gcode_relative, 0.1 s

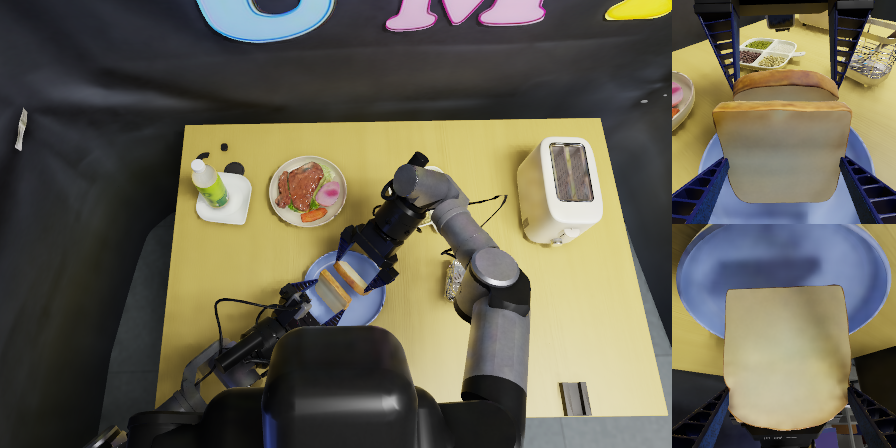R 353 -61 124, -42 50 -76, -77 -64 0, 92. L 311 -6 99, 60 -73 -34, -77 -63 0, 91. Camera 62 -29 1247, 35 0 -94, -3 -100 -1

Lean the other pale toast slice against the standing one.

T1 G91 G1 X0.0 Y0.0 Z0.0 A0.0 B0.0 C0.0 S84.7
T2 G91 G1 X0.6 Y-1.3 Z-0.9 A-0.2 B-0.8 C0.2 S85.1
